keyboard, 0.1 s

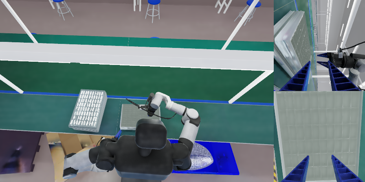R 103 1192 495, -24 97 2, 4 -1 100, 49. L -147 1184 322, 36 0 93, -1 -100 0, 40. Camera 1330, 0 85 53, 100 0 0

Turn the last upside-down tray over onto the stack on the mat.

R> a1 s1
